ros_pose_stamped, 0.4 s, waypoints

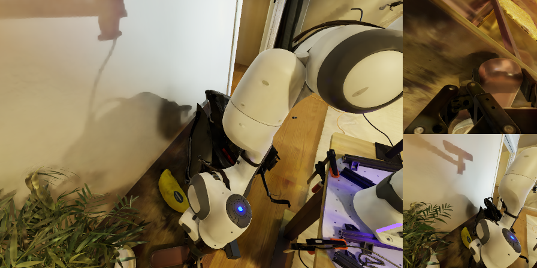R 472 348 38, 31 27 -91, -61 79 3, 49. Camera 369 430 782, 31 -58 -76, -88 -47 0
pose: {position: {x: 0.4720, y: 0.3477, z: 0.0375}, orientation: {x: -0.313, y: 0.926, z: 0.083, w: 0.193}}
gripper: {position: 0.0495}

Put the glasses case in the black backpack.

pose: {position: {x: 0.4796, y: 0.3248, z: 0.1652}, orientation: {x: -0.311, y: 0.940, z: 0.005, w: 0.139}}
gripper: {position: 0.0101}
